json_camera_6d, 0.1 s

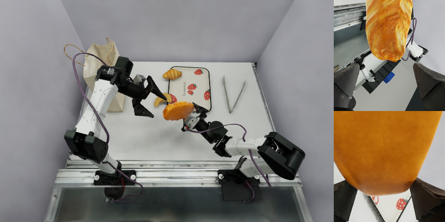R 109 -3 915, -64 -67 38, 55 -74 -38, 78. L -38 -20 748, 79 35 50, 57 -72 -39, 86. Camera 963, 1 -50 -87
{"right": {"position": [0.109, -0.003, 0.915], "rotation": [-0.534, 0.036, -0.845, 0.550, -0.744, -0.380], "gripper": 0.078}, "left": {"position": [-0.038, -0.020, 0.748], "rotation": [-0.222, -0.593, 0.774, 0.570, -0.723, -0.391], "gripper": 0.086}}

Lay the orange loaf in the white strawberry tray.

{"right": {"position": [0.108, -0.002, 0.915], "rotation": [-0.534, 0.034, -0.845, 0.546, -0.749, -0.376], "gripper": 0.038}, "left": {"position": [-0.035, -0.012, 0.741], "rotation": [-0.200, -0.531, 0.823, 0.551, -0.756, -0.354], "gripper": 0.087}}
